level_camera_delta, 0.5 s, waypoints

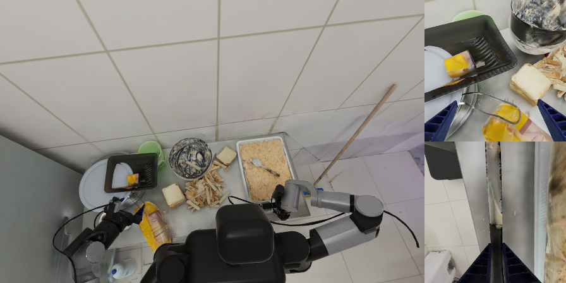R 337 1186 140, 0 99 -13, -4 13 99, 15. L -376 1005 156, 25 59 76, 96 -3 -29, 103. Camera 1244, -1 91 42, 100 1 0

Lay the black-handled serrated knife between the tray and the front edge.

R523524502503493502485
